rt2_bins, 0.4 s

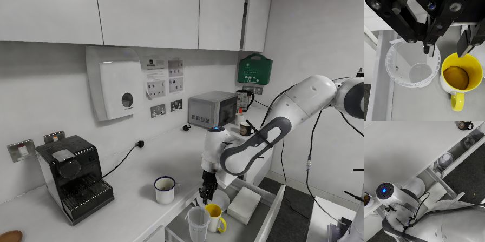R 539 225 -11, 0 9 -100, -2 -100 -9, 38. Camera 228 773 601, 61 -71 -35, -76 -65 0

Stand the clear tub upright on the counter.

0 131 133 95 128 128 128 144
